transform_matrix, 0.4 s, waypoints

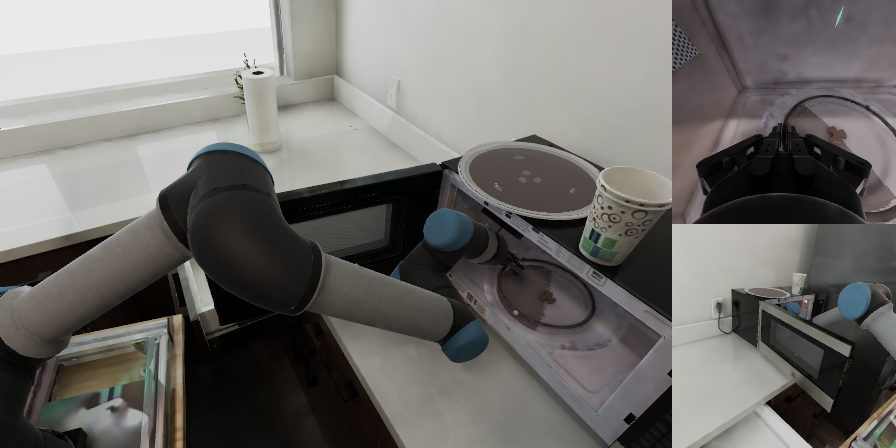R 947 164 97, 78 15 -61, 18 -98 -1, 8. Camera 386 -333 705, 22 75 -62, 96 -29 0
matrix: 0.598 0.180 0.781 0.947 0.105 -0.984 0.147 0.164 0.795 -0.006 -0.607 0.097; gripper: 0.008

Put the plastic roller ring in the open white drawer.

matrix: 0.609 0.155 0.778 0.806 0.092 -0.988 0.125 0.137 0.788 -0.005 -0.616 0.110; gripper: 0.000
